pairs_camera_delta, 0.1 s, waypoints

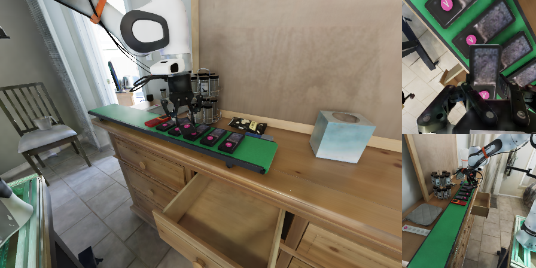R -58 -40 560, 7 89 46, 95 -19 24, 53. Camera 335, -4 -88 -47

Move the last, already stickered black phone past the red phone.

position x=+48 y=+13 z=-29 rotation rx=+1.4 ry=+9.8 rz=+7.5 grip=-40
